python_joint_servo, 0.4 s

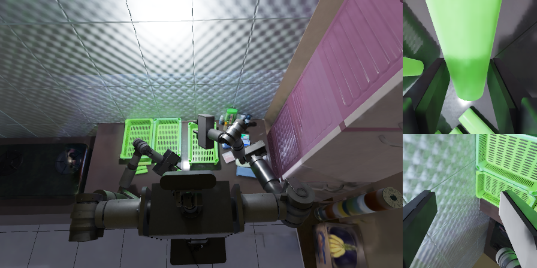R joints 156 -104 -110 -111 25 125 133, 425 -22 429, 60 43 -68, -76 4 -65, 40. L joints -97 -94 121 -111 150 -107 -90, 307 97 100, -12 -49 -87, -74 62 -25, 23. Camera -132 -33 1419, 46 -2 -89, -4 -100 0
right.servo_j([2.720, -1.808, -1.922, -1.940, 0.432, 2.188, 2.316])
right.gripper.move(0.040)
left.servo_j([-1.690, -1.645, 2.110, -1.935, 2.623, -1.860, -1.563])
left.gripper.move(0.023)

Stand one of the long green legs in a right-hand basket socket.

right.servo_j([2.726, -1.812, -1.920, -1.934, 0.432, 2.188, 2.316])
left.servo_j([-1.688, -1.641, 2.112, -1.939, 2.618, -1.860, -1.587])
left.gripper.move(0.021)
